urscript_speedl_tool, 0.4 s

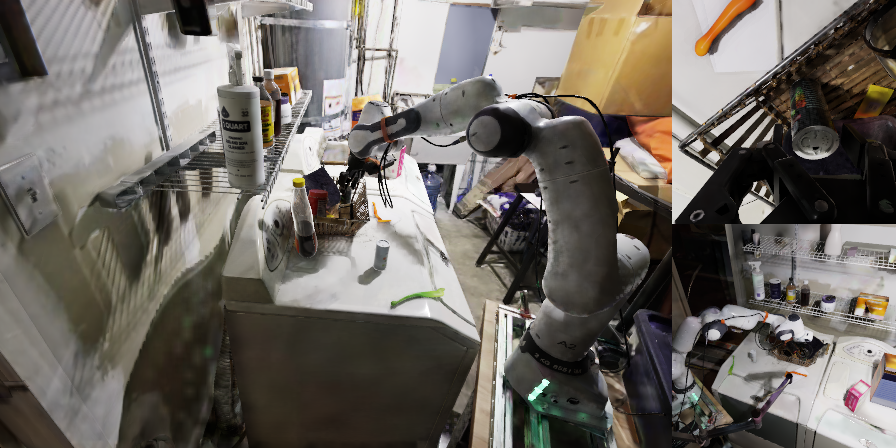R 75 538 1115, -20 96 18, -66 0 -75, 54. Camera 630, 3 53 85, 100 -6 0

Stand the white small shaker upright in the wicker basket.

speedl(in_tool([0.048, 0.037, -0.087, -0.01, 0.01, -0.02]), a=5)
rq_move(90)
